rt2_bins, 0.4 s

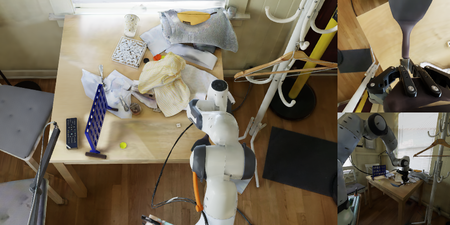R 599 186 73, -2 -2 -100, -4 100 -2, 17. Camera -254 72 1835, 42 17 -89, 38 -93 0

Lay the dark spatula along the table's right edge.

0 139 112 113 129 127 150 255
